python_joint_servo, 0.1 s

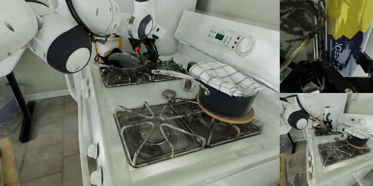R joints 10 69 23 -40 -22 134 48, 862 320 30, 42 22 -88, 31 88 37, 57. Camera 229 -367 366, 54 65 -54, 79 -61 5
arm.servo_j([0.177, 1.198, 0.410, -0.694, -0.378, 2.346, 0.843])
arm.gripper.move(0.057)

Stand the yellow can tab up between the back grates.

arm.servo_j([0.177, 1.198, 0.410, -0.695, -0.378, 2.348, 0.843])
arm.gripper.move(0.017)
